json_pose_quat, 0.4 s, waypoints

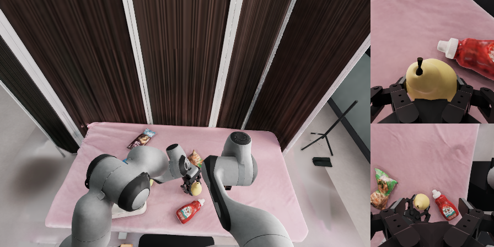R 329 -254 302, 1 1 -100, -100 0 -1, 85. L 382 -135 38, -34 -40 -85, -77 64 0, 67. Camera -64 -67 1155, 65 0 -76, 1 -100 1
{"right": {"position": [0.329, -0.254, 0.302], "rotation": [0.007, -0.707, 0.707, 0.000], "gripper": 0.085}, "left": {"position": [0.382, -0.135, 0.038], "rotation": [0.248, 0.408, -0.871, 0.116], "gripper": 0.067}}

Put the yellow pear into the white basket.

{"left": {"position": [0.378, -0.116, 0.115], "rotation": [0.244, 0.394, -0.880, 0.108], "gripper": 0.027}}
